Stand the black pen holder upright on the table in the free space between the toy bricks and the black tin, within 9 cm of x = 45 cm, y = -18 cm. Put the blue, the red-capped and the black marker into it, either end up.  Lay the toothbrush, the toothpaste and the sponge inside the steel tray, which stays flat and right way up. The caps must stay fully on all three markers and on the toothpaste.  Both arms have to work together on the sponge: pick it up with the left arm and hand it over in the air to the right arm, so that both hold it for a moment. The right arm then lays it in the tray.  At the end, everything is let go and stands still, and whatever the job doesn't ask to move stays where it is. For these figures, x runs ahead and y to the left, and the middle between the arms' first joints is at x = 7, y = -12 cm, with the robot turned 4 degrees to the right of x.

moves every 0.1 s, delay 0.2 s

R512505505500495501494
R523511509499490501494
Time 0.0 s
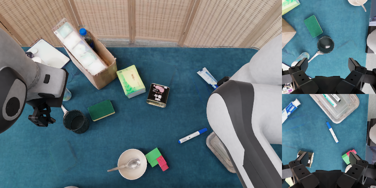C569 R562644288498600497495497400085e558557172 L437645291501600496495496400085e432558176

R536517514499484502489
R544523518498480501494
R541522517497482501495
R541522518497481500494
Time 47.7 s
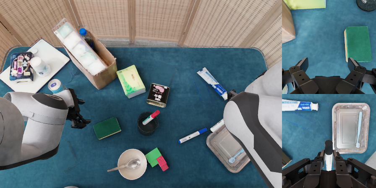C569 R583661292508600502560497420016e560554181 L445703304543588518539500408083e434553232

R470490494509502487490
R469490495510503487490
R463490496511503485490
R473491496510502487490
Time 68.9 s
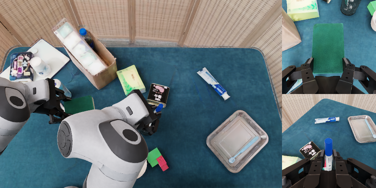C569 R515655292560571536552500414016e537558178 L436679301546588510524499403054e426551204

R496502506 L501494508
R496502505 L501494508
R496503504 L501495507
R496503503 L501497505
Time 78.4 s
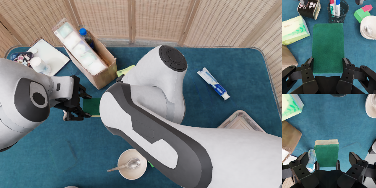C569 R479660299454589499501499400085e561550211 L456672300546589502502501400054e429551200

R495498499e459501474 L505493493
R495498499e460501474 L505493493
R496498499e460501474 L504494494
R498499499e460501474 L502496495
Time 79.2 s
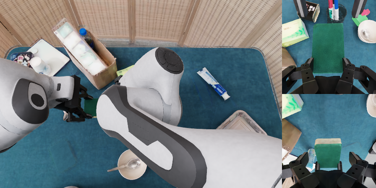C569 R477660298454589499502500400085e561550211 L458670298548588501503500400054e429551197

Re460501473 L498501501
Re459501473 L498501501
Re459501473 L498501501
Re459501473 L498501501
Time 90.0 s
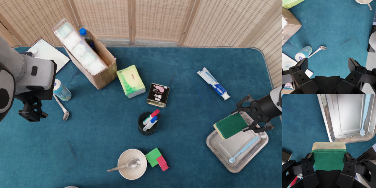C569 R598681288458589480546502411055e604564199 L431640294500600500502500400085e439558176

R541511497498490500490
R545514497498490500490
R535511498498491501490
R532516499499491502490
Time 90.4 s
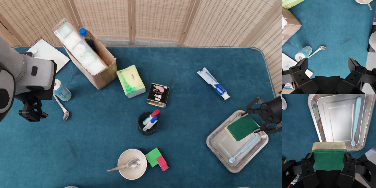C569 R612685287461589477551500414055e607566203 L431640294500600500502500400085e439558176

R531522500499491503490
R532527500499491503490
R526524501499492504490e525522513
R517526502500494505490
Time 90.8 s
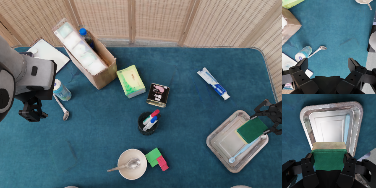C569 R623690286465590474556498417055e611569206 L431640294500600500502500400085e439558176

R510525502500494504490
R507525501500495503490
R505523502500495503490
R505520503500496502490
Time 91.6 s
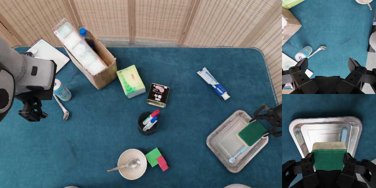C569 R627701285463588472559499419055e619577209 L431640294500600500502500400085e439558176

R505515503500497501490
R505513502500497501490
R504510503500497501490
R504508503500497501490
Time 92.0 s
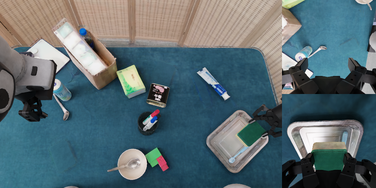C569 R628704285463589472559499419055e620578210 L431640294500600500502500400085e439558176

R504506503
R504506503
R503505502
R502503501
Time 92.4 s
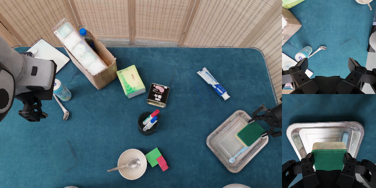C569 R628705286463588472560499420055e621579210 L431640294500600500502500400085e439558176

R501501500
hold
R501499498
R500499498
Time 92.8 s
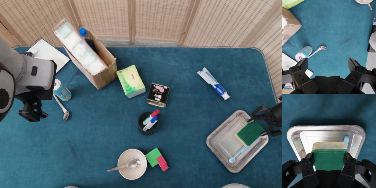C569 R628706287463588472561500421055e622580212 L431640294500600500502500400085e439558176

R500499498
R500499498
hold
hold
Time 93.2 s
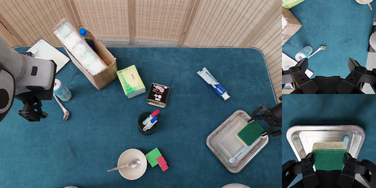C569 R629706286463588471561500421055e622580212 L431640294500600500502500400085e439558176

hold
R500508499
R500518498
R499522499
R497525502
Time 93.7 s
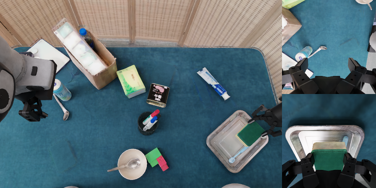C569 R629707285463588470562499421055e622581212 L431640294500600500502500400085e439558176

R497521505
R498517506
R499511507
R500506506
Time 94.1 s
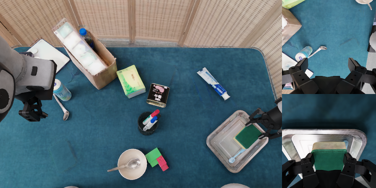C569 R628713284462587469563500422055e624584213 L431640294500600500502500400085e439558176

R501504506
R501503506
R500503505501502498522
R500503505501502498522
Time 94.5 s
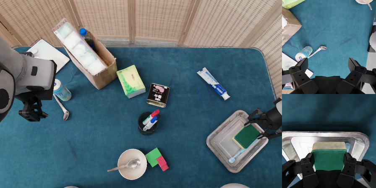C569 R628714285462587470563500422055e625585213 L431640294500600500502500400085e439558176

R499503504501502499522
R499502502500502499516
hold
hold
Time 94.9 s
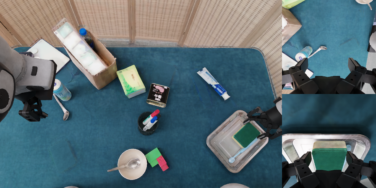C569 R629714286463588471562500422077e625585213 L431640294500600500502500400085e439558176

hold
hold
hold
hold
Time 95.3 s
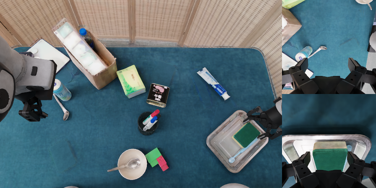C569 R629715286463588471561500421077e625585213 L431640294500600500502500400085e439558176

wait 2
R499489500
R499479500
R499467500500499500500
R500457498500498500500
R498451498500491500500e473467498
R495449499501485501500e470465502
R489454506501479501500
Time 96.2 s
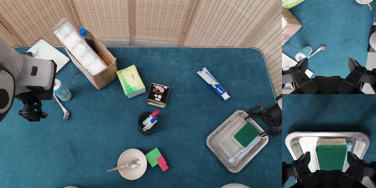C569 R629708288465589472563500423077e623582213 L431640294500600500502500400085e439558176

R484459511501475501500
R479469517501474502500
R477478522501473502500
R479485524501472502500
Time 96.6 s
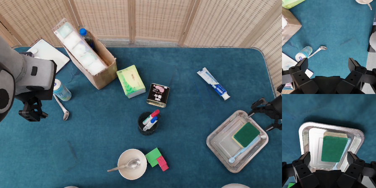C569 R626698293473591468578502438077e619577215 L431640294500600500502500400085e439558176

R484489526501471501500
R487490527501471500495
R487490529501471500495e493501527
R486491531501471501493e494503527
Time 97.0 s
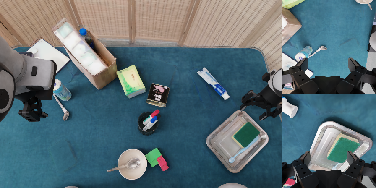C569 R619696302482592464592502461077e617576222 L431640294500600500502500400085e439558176

R486493531501471501500
R486494531501472502495
R487496531501472502500
R487497531501472502500
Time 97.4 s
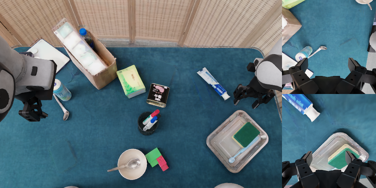C569 R614694312495593464599501488070e615577230 L431640294500600500502500400085e439558176

R487497532500472502500
R486496532500472502495
R485496533500472502495
R485497533500472502495
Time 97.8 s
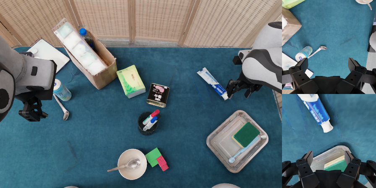C569 R608694322505594467599500515067e613579236 L431640294500600500502500400085e439558176

R486499532500472502500e493509524
R492499522499480502500e495506517
R495504519499482501500
R498508517500483501500
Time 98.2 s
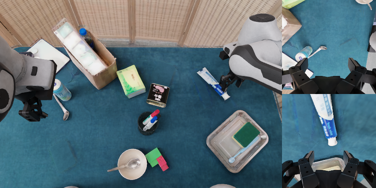C569 R603694331513595471592500540062e612581242 L431640294500600500502500400085e439558176

R497511516500483501500
R498509512500488502500
R500510509499492502500
R502509507499494502500
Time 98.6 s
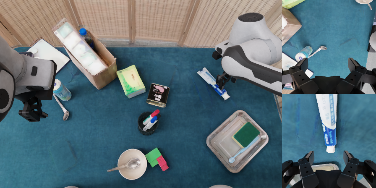C569 R601697334517595474586498551062e611583246 L431640294500600500502500400085e439558176

R504509506499495502500
R503508505499496502500
R503508505499496501500
R503507505499496501500
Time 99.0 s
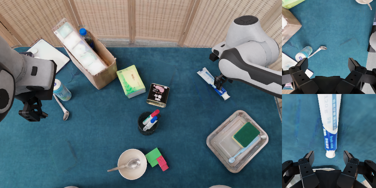C569 R601701335518595474584499554062e612585247 L431640294500600500502500400085e439558176

R502507505499497501500
R502504505499497501500
R503501505
R503499505
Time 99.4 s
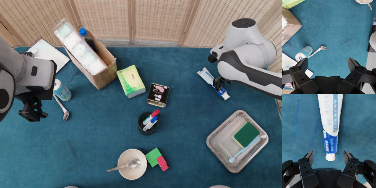C569 R600704335518595474583499555062e612586248 L431640294500600500502500400085e439558176

R504498505
R504497504
R503498503
R502499502
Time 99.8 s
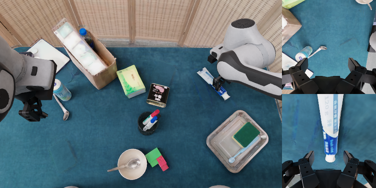C569 R601704336518595475583499556062e612587249 L431640294500600500502500400085e439558176

hold
hold
R499499498
R499499498
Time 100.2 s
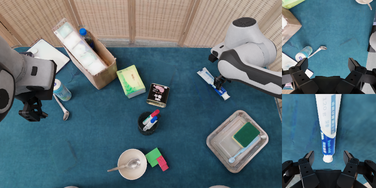C569 R601704337518595475582500557062e612587249 L431640294500600500502500400085e439558176

R500499498
R499498499
R499498499
hold
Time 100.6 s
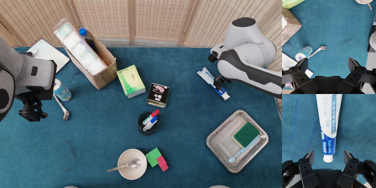C569 R601704337518595474582500558062e612588249 L431640294500600500502500400085e439558176

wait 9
R499512501
R498524503500502501500
R497531503
R497535504
R498531506
R500526507503502499500
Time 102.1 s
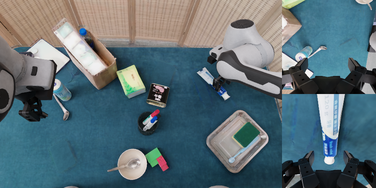C569 R601708336517595472582503557062e613590251 L431640294500600500502500400085e439558176

R502518508504501498500
R503512509504501497500
R504509509504500497500
R504507509504500496500
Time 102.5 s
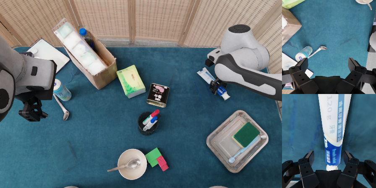C569 R600713335514595471583505556062e614592252 L431640294500600500502500400085e439558176

R504507508503500496500
R503508508503500496500
R502507506503500498460
R501506504502501499460
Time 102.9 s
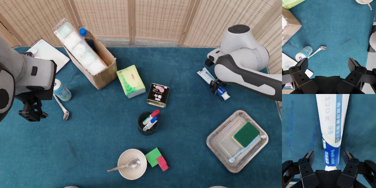C569 R600713336516595473582502557062e614593253 L431640294500600500502500400085e439558176

R501503502501501500460
R501501500500500500460
R501500500500500500461
R501501500500500500461
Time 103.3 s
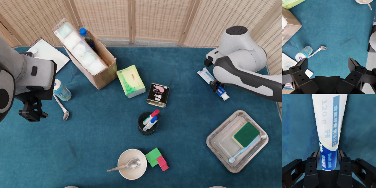C569 R600715338517595474583500556039e614594253 L431640294500600500502500400085e439558176

R501501500500500500461
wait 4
R500489499
R500478499
R500466499500503500490
R499455497499505500490e488471487
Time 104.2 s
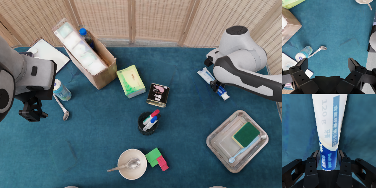C569 R601714338517595475583500556039e614593253 L431640294500600500502500400085e439558176

R499448489499513500490e486464483
R498444481498520500490
R497448469498524500490
R496455460497526500490
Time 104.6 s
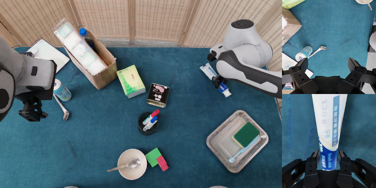C569 R601706340514596475588499547039e613590250 L431640294500600500502500400085e439558176

R494468450497526500490
R493478443497526500490
R491485441497527501490
R490488441498527501490
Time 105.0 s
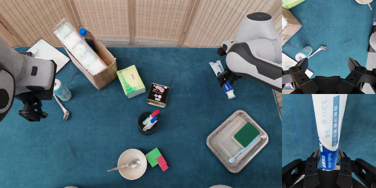C569 R602697334508596472597499526039e612583245 L431640294500600500502500400085e439558176

R490489442498527500490e476458463
R490489443498527500490e470457464
R490489443498527499490
R491489443498527498490
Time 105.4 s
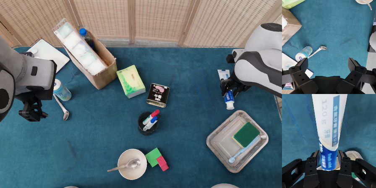C569 R601696319497596471600502495039e611575234 L431640294500600500502500400085e439558176

R492490442497528498490
R492492442497528498490
R492494442497528498490
R492495442497528498490
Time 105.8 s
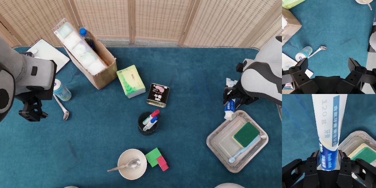C569 R601695307488596473595503468039e606568224 L431640294500600500502500400085e439558176

R493498442497528498490
R494501442496528498490
R495504453495520497490e448474491
R494511457495518498490e456480497
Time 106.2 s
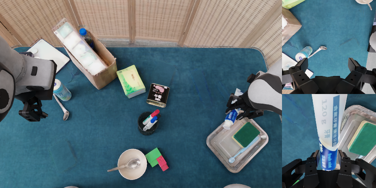C569 R600692295480596478582505443039e598561215 L431640294500600500502500400085e439558176

R493515462495517498490
R492516465495517498490
R492514470496513499490
R493516476496509499490
